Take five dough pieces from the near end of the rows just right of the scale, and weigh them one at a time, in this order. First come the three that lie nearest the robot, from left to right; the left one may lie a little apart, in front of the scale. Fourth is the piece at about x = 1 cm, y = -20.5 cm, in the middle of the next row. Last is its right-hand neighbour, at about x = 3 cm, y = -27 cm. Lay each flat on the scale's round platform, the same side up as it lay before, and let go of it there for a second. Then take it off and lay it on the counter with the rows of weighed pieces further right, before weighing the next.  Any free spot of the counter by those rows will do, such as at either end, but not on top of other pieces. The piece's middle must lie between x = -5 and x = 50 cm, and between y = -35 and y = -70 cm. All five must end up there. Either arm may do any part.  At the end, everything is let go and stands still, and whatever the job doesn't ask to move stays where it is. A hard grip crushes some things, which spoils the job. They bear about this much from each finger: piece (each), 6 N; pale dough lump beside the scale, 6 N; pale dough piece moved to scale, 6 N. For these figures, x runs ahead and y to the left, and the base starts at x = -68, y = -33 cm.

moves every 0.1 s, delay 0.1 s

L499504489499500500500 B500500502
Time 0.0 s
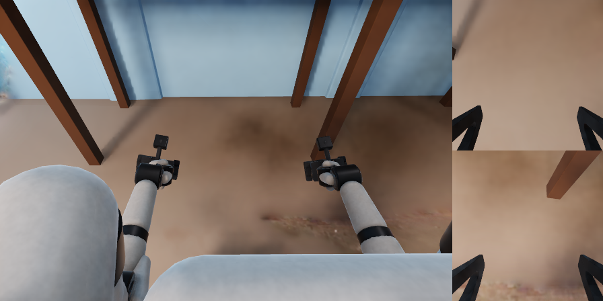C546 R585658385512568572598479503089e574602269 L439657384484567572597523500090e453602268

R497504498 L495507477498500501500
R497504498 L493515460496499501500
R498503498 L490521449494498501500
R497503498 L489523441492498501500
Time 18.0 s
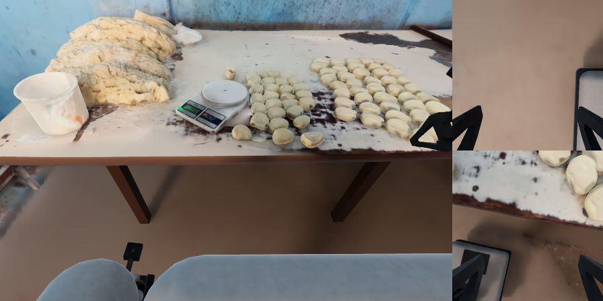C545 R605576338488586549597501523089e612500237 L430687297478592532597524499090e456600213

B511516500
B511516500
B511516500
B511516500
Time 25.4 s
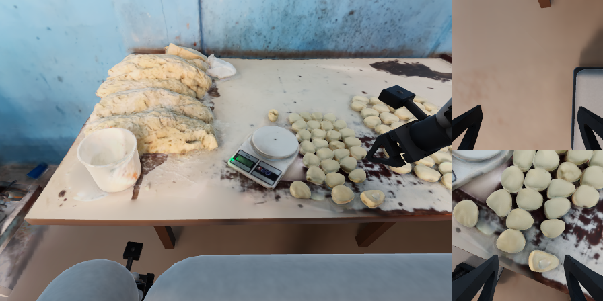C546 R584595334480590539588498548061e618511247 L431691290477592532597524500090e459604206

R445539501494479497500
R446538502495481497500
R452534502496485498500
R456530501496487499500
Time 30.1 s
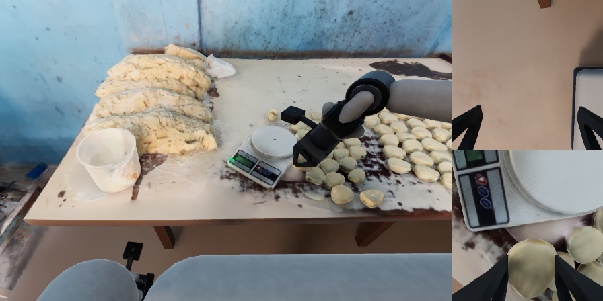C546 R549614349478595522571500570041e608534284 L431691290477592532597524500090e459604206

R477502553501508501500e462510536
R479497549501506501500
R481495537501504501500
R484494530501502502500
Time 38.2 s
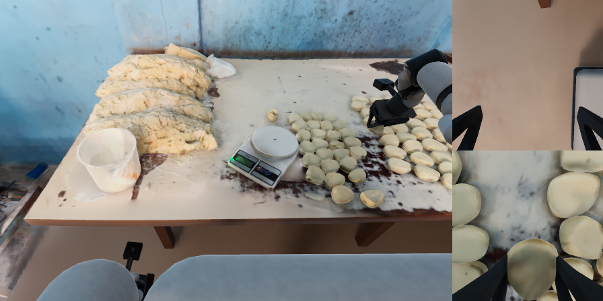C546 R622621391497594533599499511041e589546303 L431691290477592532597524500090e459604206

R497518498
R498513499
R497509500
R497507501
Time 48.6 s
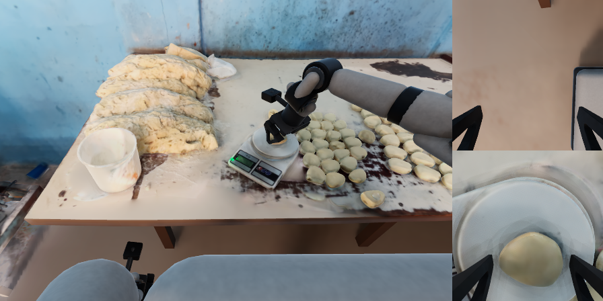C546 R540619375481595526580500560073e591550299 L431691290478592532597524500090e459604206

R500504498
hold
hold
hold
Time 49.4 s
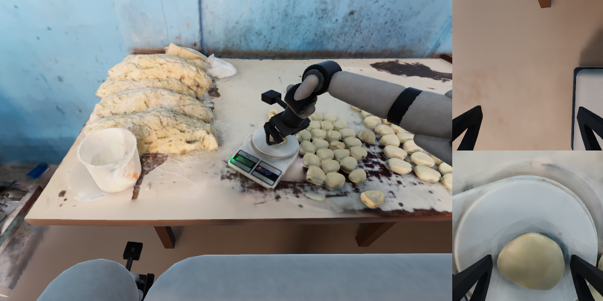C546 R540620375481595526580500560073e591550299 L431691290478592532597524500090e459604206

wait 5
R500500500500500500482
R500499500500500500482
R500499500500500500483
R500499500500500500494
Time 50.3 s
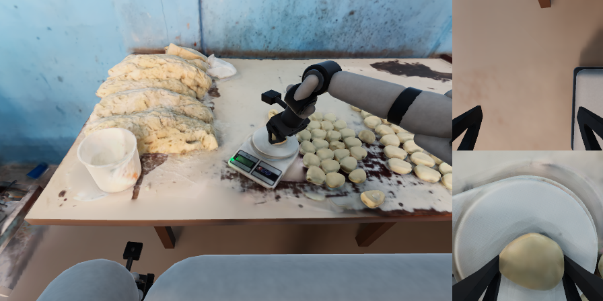C546 R540620375481595526580500560054e591550300 L431691290478592532597524500090e459604206

hold
hold
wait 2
R500494500
R500488500
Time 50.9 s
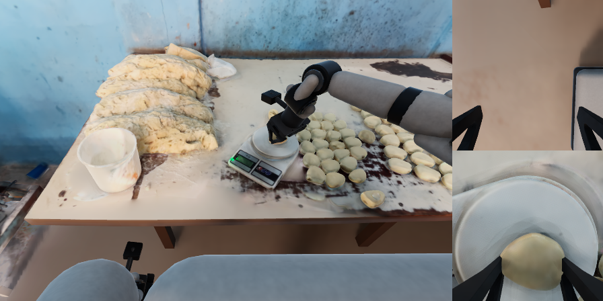C546 R540620375481595526580500560049e591550300 L431691290478592532597524500090e459604206

R500478500
R500472501
R515476496
R528480492501502500500e521476486
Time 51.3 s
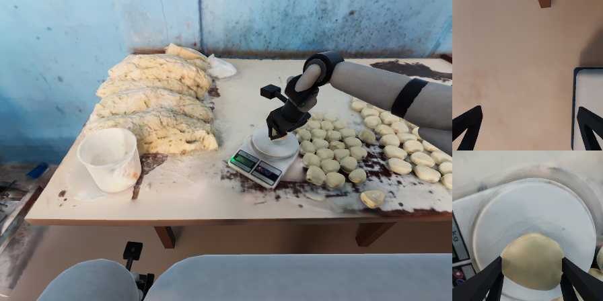C546 R539614373480595524579501561049e592546299 L431691290477592532597524500090e459604206

R548493484500504499500e531475476
R559500480501505499500
R562504475500505500500
R562508472499506500500
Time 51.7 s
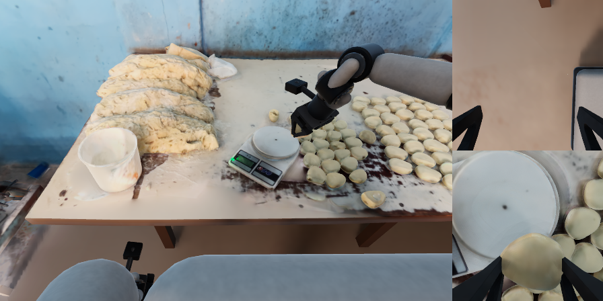C546 R557609368481594528582499557049e604538290 L431691290478592532597524500090e459604206

R561508473499506499500
R561507473499505499500
R561506473499505500500
R562507472499506500500
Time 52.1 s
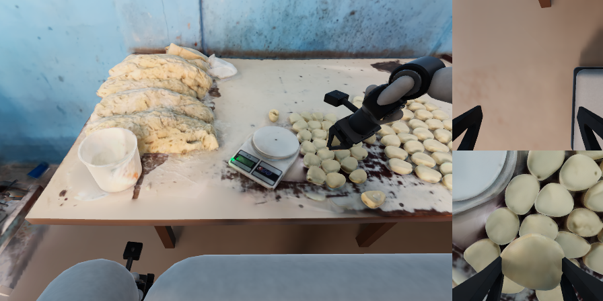C546 R580612358483595528586500552049e614531276 L431691290478592532597524500090e459604206

R561507472500506499500
R560507472500506499500
R559506472499506500500
R560506472499506500500
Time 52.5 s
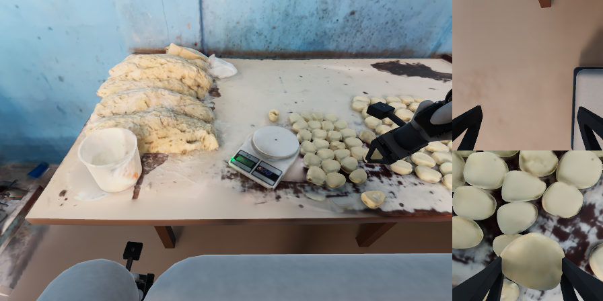C546 R603614349485594529589500545049e619524264 L431691290478592532597524500090e459604206

R561507472499505499500
R560509471499505499500
R552510474499504500500
R546511477499503500500
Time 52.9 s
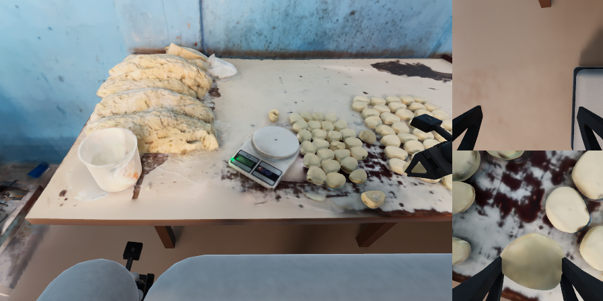C546 R626617340487594530592500540049e621520256 L431691290478592532597524500090e459604206

R533509482
R524508486
R512505492
R505502496
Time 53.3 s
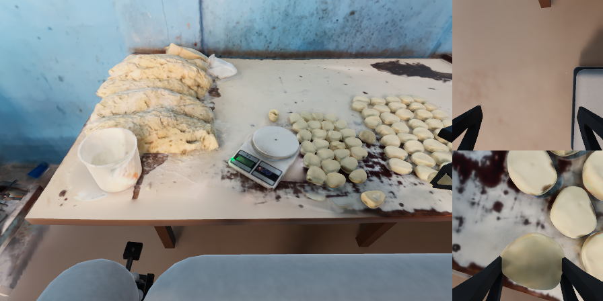C546 R639620334488595530593500538049e621520254 L431691290478592532597524500090e459604206

hold
hold
R503505499
R505510499
R504515498
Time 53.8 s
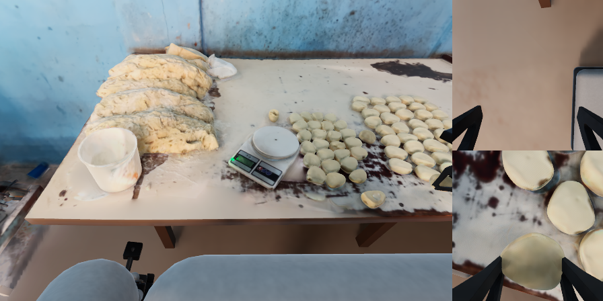C546 R641621333488595530593500537049e621521254 L431691290478592532597524500090e459604206

R499517500
R497515502
R498513501
R500509501
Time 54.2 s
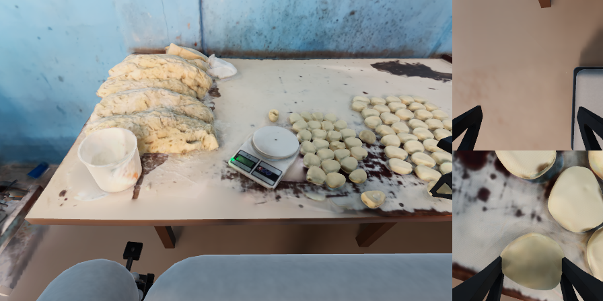C546 R641627332487595529593501537049e622523256 L431691290478592532597524500090e459604206

R500508501
R500504501
R500502501
hold
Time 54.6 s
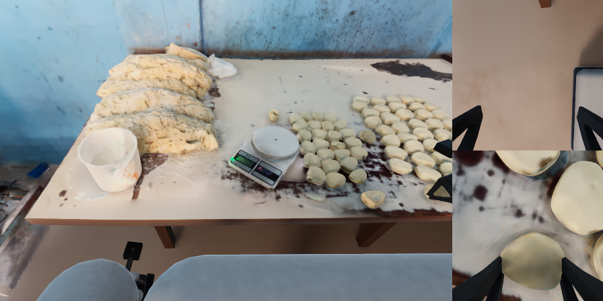C546 R641629332487595529593501537049e622525257 L431691290478592532597524500090e459604206

hold
hold
hold
hold
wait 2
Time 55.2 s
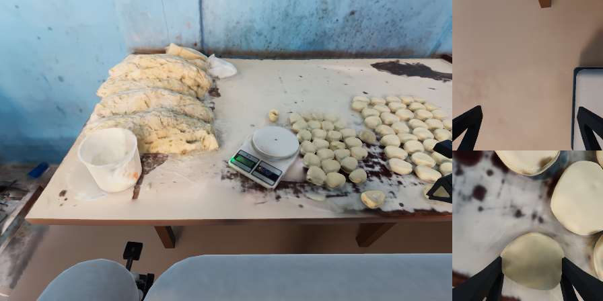C546 R641630332487595529593501538049e622525257 L431691290478592532597524500090e459604206

hold
R500499500500501500516
R500499501500501500516
R500500500500500500510
hold
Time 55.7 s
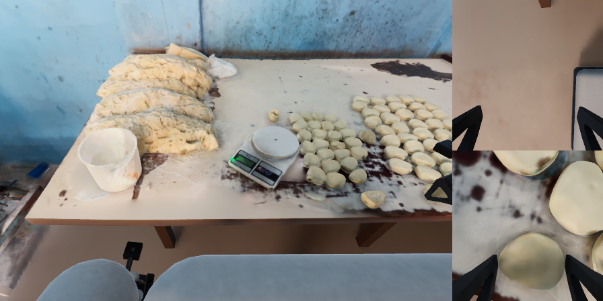C546 R641630332488595529593500537064e622525257 L431691290478592532597524500090e459604206

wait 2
R500493500
R500487500
R500479500
R501471500
R491470499500500500512
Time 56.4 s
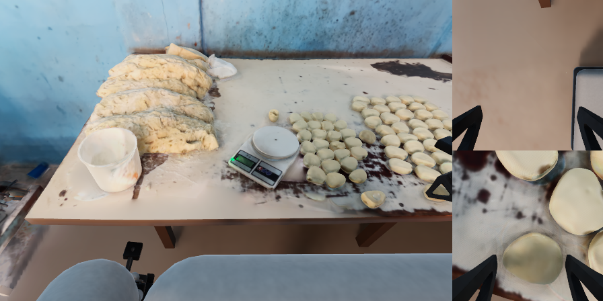C546 R641626333488595529593500538064e622523255 L431691290478592532597524500090e459604206

R480472498500499500511
R459486497500497501506
R448498495500497500500
R440505494500497500500
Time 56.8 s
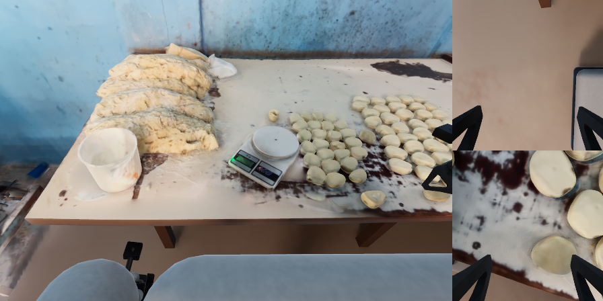C546 R630618332487595529592500540074e621517252 L431691290478592532597524500090e459604206

R439505495500496500500
R446503498500496500500
R450503499500497501500
R463502498
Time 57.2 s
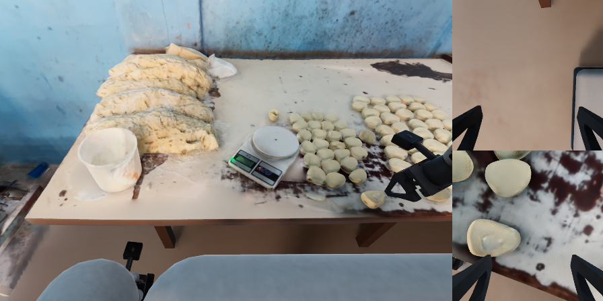C546 R607620330486595529590500544074e620518252 L431691290478592532597524500090e459604206

R470502498
R485500499
R493499499
hold
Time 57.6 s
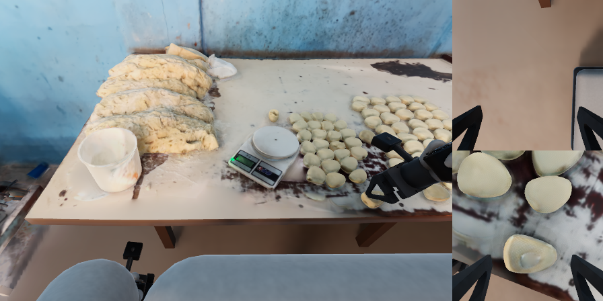C546 R598621329485595529590501544074e620520254 L431691290478592532597524500090e459604206

hold
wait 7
R500505499
R501509498
R501514498500499500500
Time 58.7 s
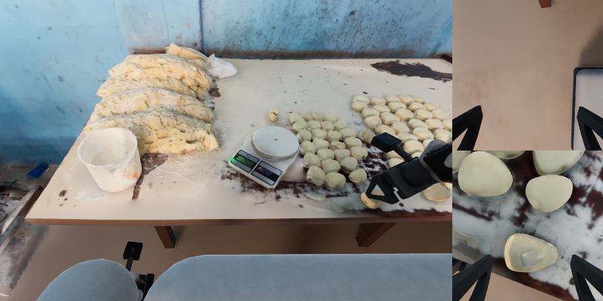C546 R598621329485595528590501544074e620520254 L431691290478592532597524500090e459604206

R501517499
R501516499
R500513500
R500510501
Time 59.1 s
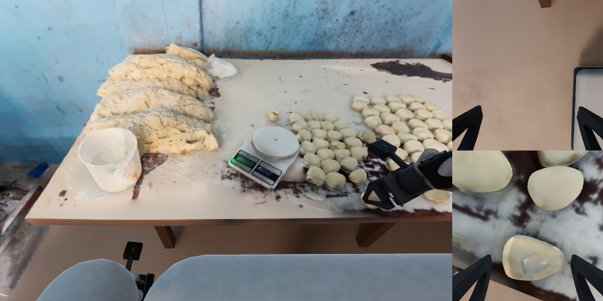C546 R598627328485595528589501545074e621522255 L431691290478592532597524500090e459604206

R500509500
R501506500500500499485
R501503501500500499485
R501502501500500500492
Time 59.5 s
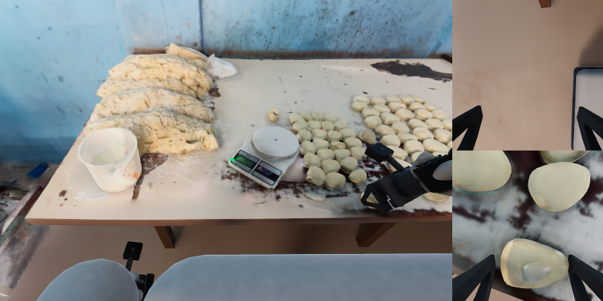C546 R597629328485595528590501545063e621524256 L431691290478592532597524500090e459604206

hold
hold
hold
R500501500500499500493
R500500501501499500493
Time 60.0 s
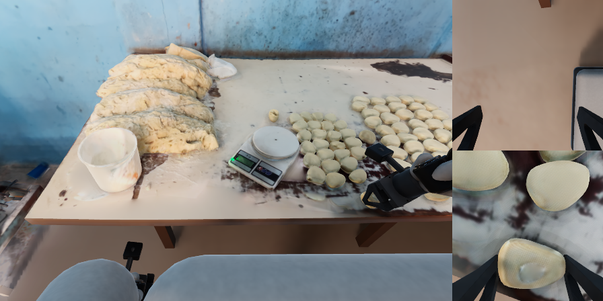C546 R598629328486595528590500545057e621524257 L431691290478592532597524500090e459604206

hold
hold
hold
hold
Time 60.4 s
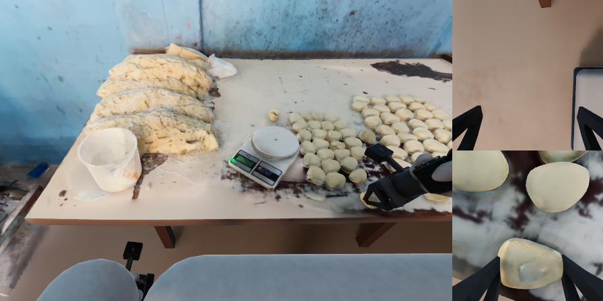C546 R598630329486595529589500545053e621524257 L431691290478592532597524500090e459604206

R500493500
R500487500
R499479499
R501471500
R496464505
R491460509500499500500
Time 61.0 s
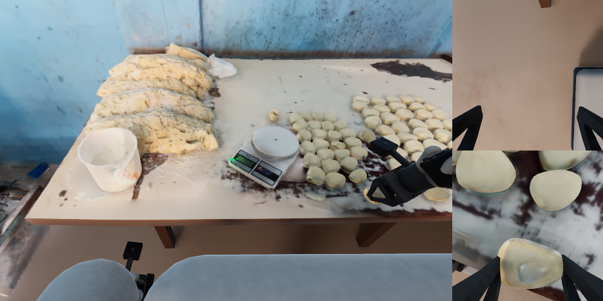C546 R597623328485595528589500546053e620521255 L431691290478592532597524500090e459604206

R471472526501497500500
R456485541501496500500
R441497547501494501500
R440502544500494501500
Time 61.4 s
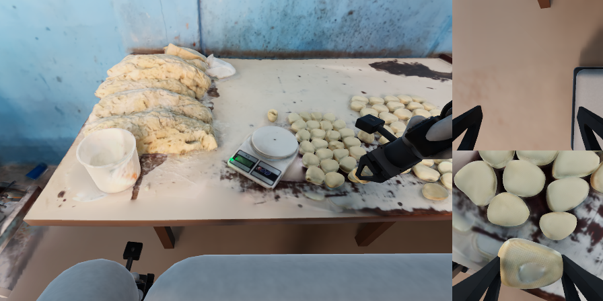C546 R586614338485595527587500548053e619522261 L431691290478592532597524500090e459604206

R443502544500494500500
R443502543500494500500
R441502544500494501500
R440501544500494501500e459517548
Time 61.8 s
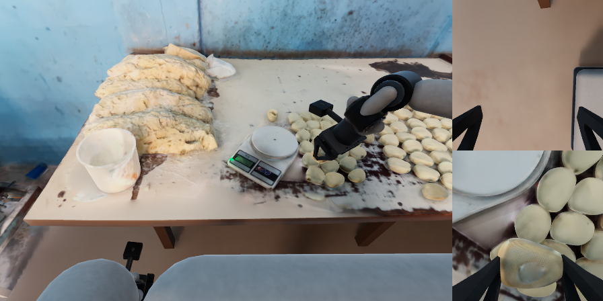C546 R564615356483595526584500554053e611534281 L431691290478592532597524500090e459604206

R445501539501495500500e458510542
R451496536501495500500
R461497527500496501500
R470497521
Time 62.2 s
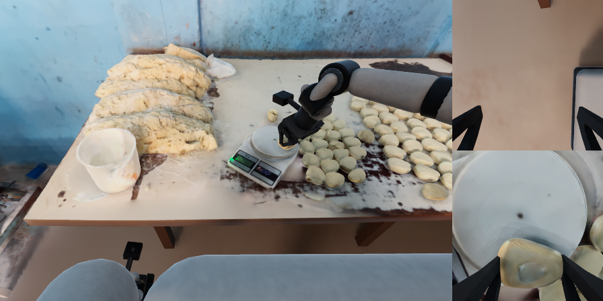C546 R545618370481595524581501559053e596541296 L431691290478592532597524500090e459604206

R483496510
R494496504
R499496501
R500496501
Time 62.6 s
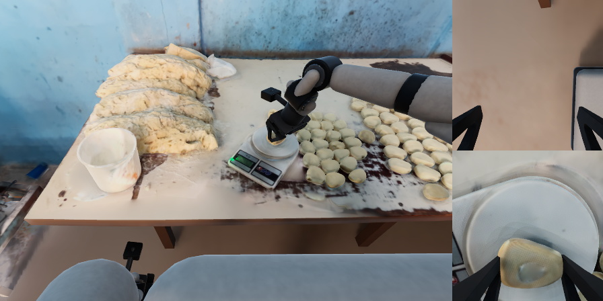C546 R539618373480595524580502560053e590543300 L431691290478592532597524500090e459604206

R501496501
R501496501
R500496501
R500497501
hold
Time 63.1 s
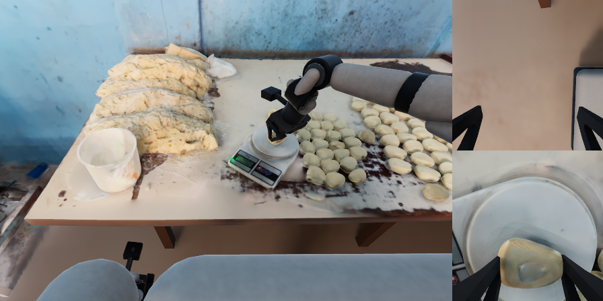C546 R539617374480595524580501560053e590542300 L431691290478592532597524500090e459604206

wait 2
R500503500
R500507500
R500509500
R500510499
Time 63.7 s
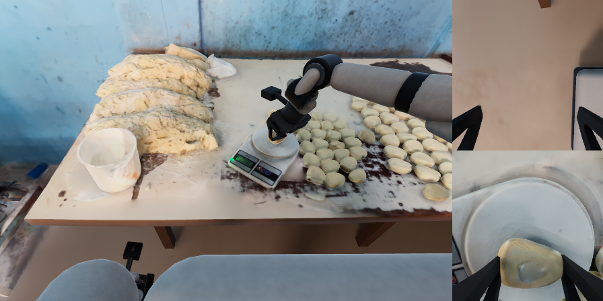C546 R540617374481595525580500560053e590542300 L431691290478592532597524500090e459604206

R499510499
R498508498
R498506499500500500525
R498504499500500500525e498496501
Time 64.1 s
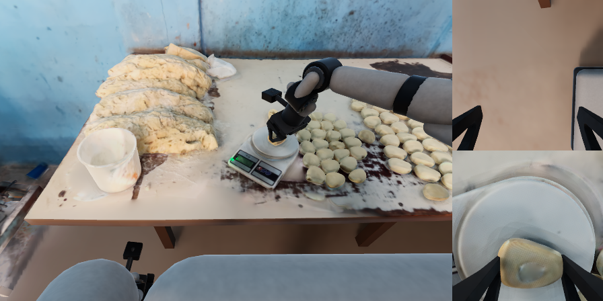C546 R540619374481595525580500560058e590543300 L431691290478592532597524500090e459604206

R498503499500500500515e498496501
R500503498
R498500499
R499502498
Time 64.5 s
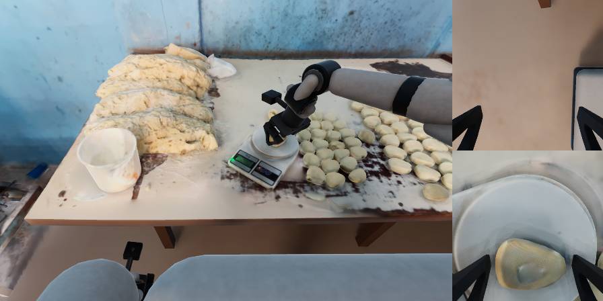C546 R540620375481595526580500559077e589543300 L431691290478592532597524500090e459604206

hold
hold
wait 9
R500499500500500500482
R500499500500499499482
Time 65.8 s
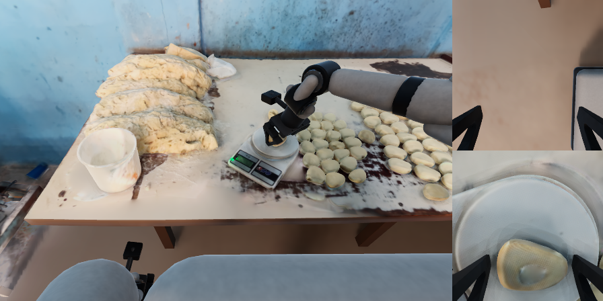C546 R540621374481595525580500559073e589543300 L431691290478592532597524500090e459604206

R500500500500499499483
R499500500500500500494
hold
R502500500
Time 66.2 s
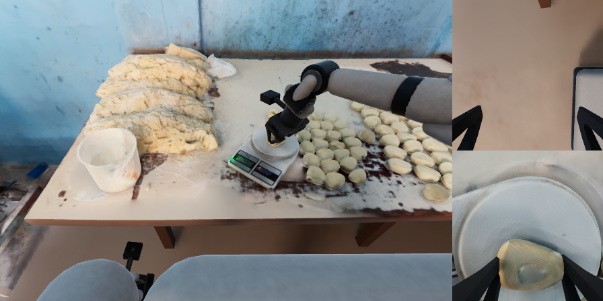C546 R539620374481595525580500560053e589543300 L431691290478592532597524500090e459604206

R502500501
hold
R501493500
R501487500
R500479500
R501472501
R516475495501502499500e512477491
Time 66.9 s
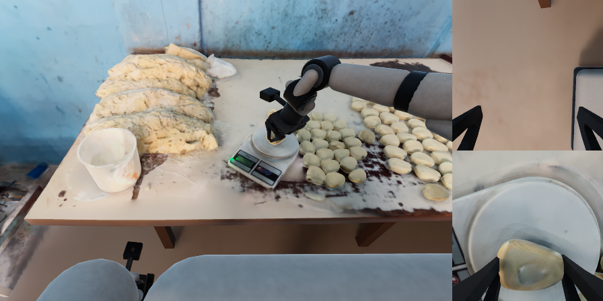C546 R539617373480595524580501560053e590540300 L431691290478592532597524500090e459604206

R529481488501504500500e522475483
R551493479501506498500
R561502472501508498500
R567508467500511499500
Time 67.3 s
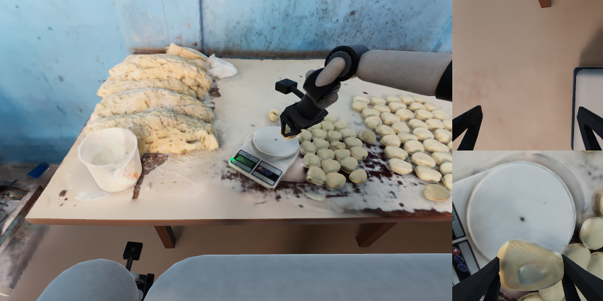C546 R550609368481595526582501557053e598532293 L431691290478592532597524500090e459604206

R566508468500512499500
R565507467500512499500e524478461
R563507467500512499500e520477461
R562504467500512500500
